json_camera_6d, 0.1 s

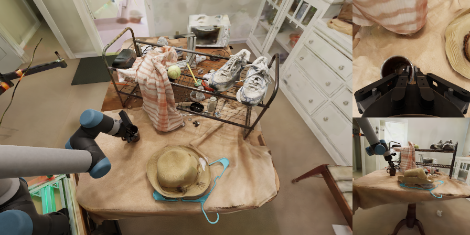R -229 98 878, 38 34 86, 54 68 -50, 10. Camera 849, -1 -59 -81
{"arm": {"position": [-0.229, 0.098, 0.878], "rotation": [0.752, -0.654, -0.076, 0.538, 0.677, -0.501], "gripper": 0.010}}

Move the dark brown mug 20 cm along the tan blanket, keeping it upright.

{"arm": {"position": [-0.230, 0.087, 0.864], "rotation": [0.753, -0.654, -0.075, 0.538, 0.677, -0.502], "gripper": 0.000}}
